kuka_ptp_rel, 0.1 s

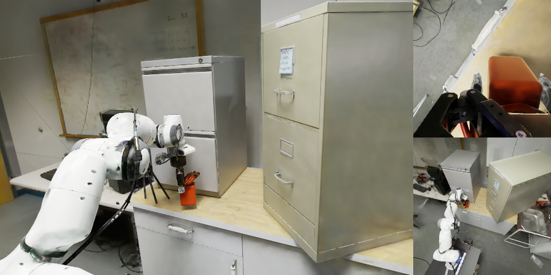R joints 15 41 3 -67 -7 104 72, 707 201 100, -2 -8 -100, 79 61 -7, 64. Camera -177 -528 627, 81 53 -25, 53 -84 -6

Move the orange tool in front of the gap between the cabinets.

PTP_REL {A1 -1.89, A2 -1.30, A3 -0.06, A4 -1.93, A5 -0.03, A6 1.04, A7 -3.54}
GRIP(23.1)
